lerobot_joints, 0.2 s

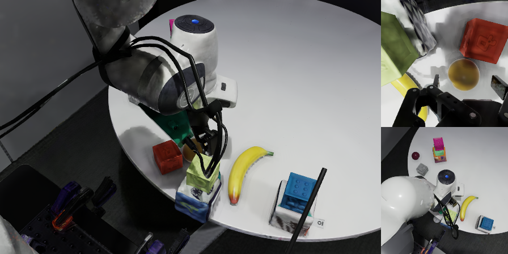R joints -9 18 3 -145 -3 164 13, 456 -42 51, 0 0 -100, 28 96 0, 88. Camera 17 -341 754, 53 37 -77, 58 -82 0
{"j1.pos": -8.8, "j2.pos": 18.4, "j3.pos": 2.9, "j4.pos": -144.8, "j5.pos": -3.3, "j6.pos": 163.7, "j7.pos": 13.3, "grip.pos": 100}

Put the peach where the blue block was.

{"j1.pos": -8.1, "j2.pos": 23.2, "j3.pos": 2.2, "j4.pos": -143.2, "j5.pos": -3.8, "j6.pos": 166.5, "j7.pos": 13.7, "grip.pos": 100}
